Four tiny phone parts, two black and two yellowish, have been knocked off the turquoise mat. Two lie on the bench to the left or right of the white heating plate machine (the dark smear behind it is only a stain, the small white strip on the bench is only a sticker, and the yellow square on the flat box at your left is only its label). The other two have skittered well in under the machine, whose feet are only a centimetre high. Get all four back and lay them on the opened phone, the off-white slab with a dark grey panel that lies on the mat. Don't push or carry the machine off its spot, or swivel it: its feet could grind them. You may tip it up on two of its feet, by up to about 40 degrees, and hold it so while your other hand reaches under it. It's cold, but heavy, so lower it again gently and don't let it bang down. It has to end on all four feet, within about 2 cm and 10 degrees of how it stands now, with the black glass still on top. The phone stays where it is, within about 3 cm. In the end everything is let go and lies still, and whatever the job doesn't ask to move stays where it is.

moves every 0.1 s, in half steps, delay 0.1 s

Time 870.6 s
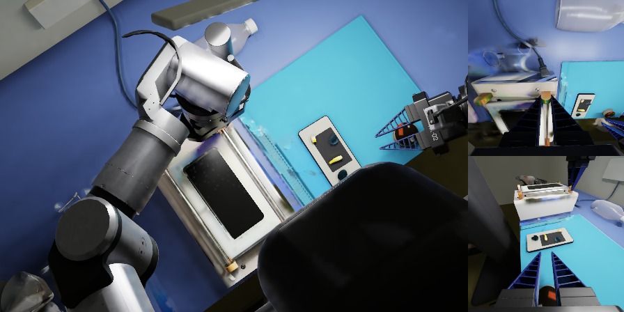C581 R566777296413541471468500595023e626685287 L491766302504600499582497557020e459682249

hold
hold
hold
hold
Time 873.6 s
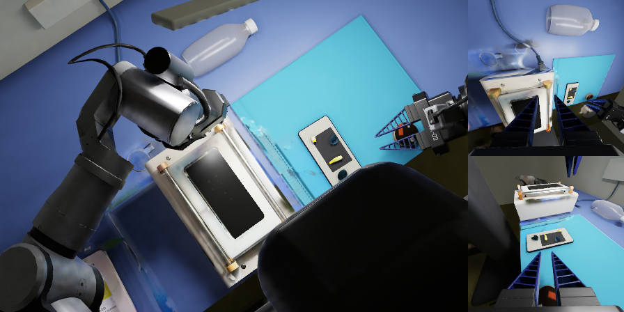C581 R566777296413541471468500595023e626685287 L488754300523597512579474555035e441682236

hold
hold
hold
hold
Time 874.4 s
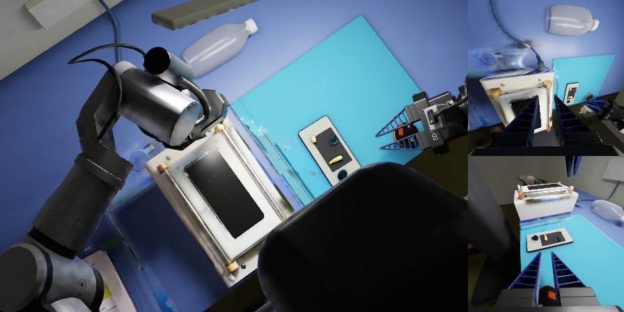C581 R566777296413541471468500595023e626685287 L488754300523597512579474555035e441682236

done
